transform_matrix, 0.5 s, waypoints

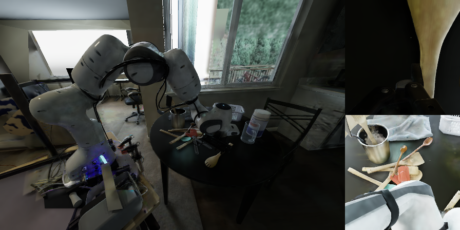R 588 -360 48, 20 1 -98, 4 100 2, 38. Camera 11 -574 592, 58 67 -45, 75 -66 -3
matrix: -0.978 0.045 0.203 0.588 0.048 0.999 0.010 -0.360 -0.203 0.020 -0.979 0.048; gripper: 0.038

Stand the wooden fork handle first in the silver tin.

matrix: -0.977 0.052 0.209 0.596 0.053 0.999 0.000 -0.364 -0.209 0.011 -0.978 0.020
